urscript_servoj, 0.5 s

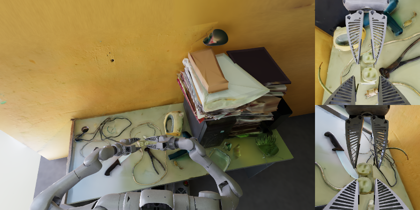R joints -57 -45 -28 -132 -2 -21 56, 429 88 150, 22 82 -53, 84 11 53, 33. L joints 125 78 -47 -147 -23 31 -35, 417 146 155, 50 -51 -70, -85 -11 -52, 50. Camera -102 -7 1374, 57 2 -82, 4 -100 0
servoj([-0.9950, -0.7848, -0.4850, -2.2989, -0.0382, -0.3674, 0.9716]) # right
rq_move(185) # right
servoj([2.1880, 1.3694, -0.8232, -2.5617, -0.3944, 0.5338, -0.6149]) # left
rq_move(150) # left

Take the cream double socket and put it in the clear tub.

servoj([-1.2391, -0.9506, -0.1206, -2.3884, 0.1789, -0.3943, 1.0327]) # right
rq_move(255) # right
servoj([2.0633, 1.4097, -0.8241, -2.4484, -0.4450, 0.4770, -0.8500]) # left
rq_move(156) # left
